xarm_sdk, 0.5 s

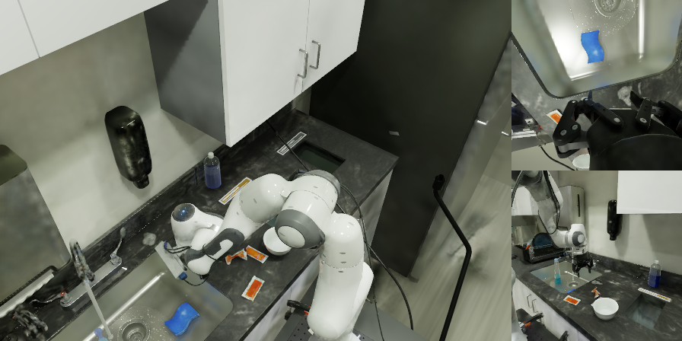R 509 48 61, 5 -8 -100, 94 -33 8, 87. Camera -178 678 1419, 41 -59 -70, -82 -57 0
arm.set_servo_cartesian([509.1, 47.9, 60.6, 175.5, 3.4, 70.5])
arm.set_gripper_position(830)

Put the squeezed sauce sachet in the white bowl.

arm.set_servo_cartesian([451.6, -90.4, 81.1, 179.9, 0.2, 51.2])
arm.set_gripper_position(825)
